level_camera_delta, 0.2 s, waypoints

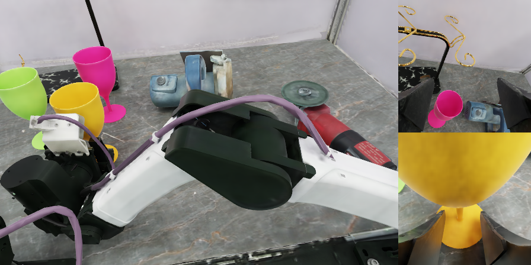R -232 414 392, 0 7 100, 100 -1 0, 46. L -294 64 492, 4 -1 100, 91 -41 -4, 87. Camera 441, -2 68 73, 100 4 0

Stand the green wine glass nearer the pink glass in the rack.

R500497500500501500504 L500500500
